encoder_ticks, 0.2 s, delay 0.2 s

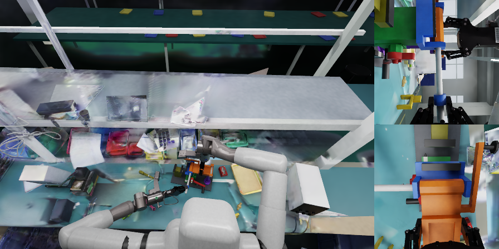R joints 114 11 -123 -84 73 60 41, 423 -33 182, 0 -1 -100, 98 -19 0, 62. L joints -25 74 72 -115 -129 19 -33, 304 62 174, 32 -95 -1, 1 0 100, 20. Camera -52 57 1192, 63 0 -77, 2 -100 1
3351,2179,653,1089,2877,2729,2513,62,1762,2887,2866,739,579,2261,1674,20

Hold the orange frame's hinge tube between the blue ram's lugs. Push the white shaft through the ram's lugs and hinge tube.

3351,2178,653,1089,2877,2730,2513,20,1757,2872,2864,750,573,2260,1683,0
